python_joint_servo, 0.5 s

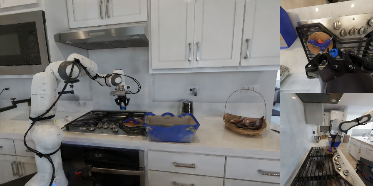R joints 18 7 6 -107 -2 120 -16, 567 246 189, 9 3 -100, -64 77 -4, 37. Camera 51 -812 519, 54 82 -17, 83 -55 -3
arm.servo_j([0.315, 0.125, 0.104, -1.866, -0.027, 2.094, -0.279])
arm.gripper.move(0.037)

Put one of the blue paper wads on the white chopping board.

arm.servo_j([0.455, -0.003, 0.249, -2.115, 0.011, 2.251, -0.185])
arm.gripper.move(0.000)
